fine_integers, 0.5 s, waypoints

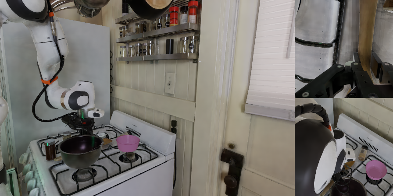R 388 191 41, 1 0 -100, -12 99 0, 21. Camera 77 -646 463, 64 75 -18, 76 -64 2
38834,19051,4133,-1831,31303,47,2104

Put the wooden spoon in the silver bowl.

38528,17924,19027,-1854,31366,29,0
